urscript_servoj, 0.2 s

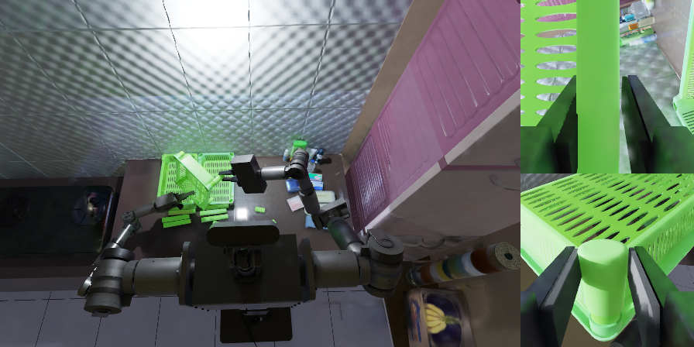R joints 142 -99 -110 -100 57 92 91, 381 91 423, 20 88 -43, -42 -32 -85, 22. L joints -78 -59 108 -90 50 -55 39, 424 268 176, 35 -94 -2, 24 11 -97, 15. Camera -132 -33 1419, 46 -2 -89, -4 -100 0
servoj([2.4820, -1.7247, -1.9112, -1.7478, 0.9867, 1.6018, 1.5962]) # right
rq_move(184) # right
servoj([-1.3683, -1.0291, 1.8849, -1.5774, 0.8722, -0.9541, 0.6800]) # left
rq_move(207) # left

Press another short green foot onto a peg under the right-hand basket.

servoj([2.4979, -1.7125, -1.9377, -1.7488, 1.0062, 1.5845, 1.6251]) # right
rq_move(255) # right
rq_move(255) # left
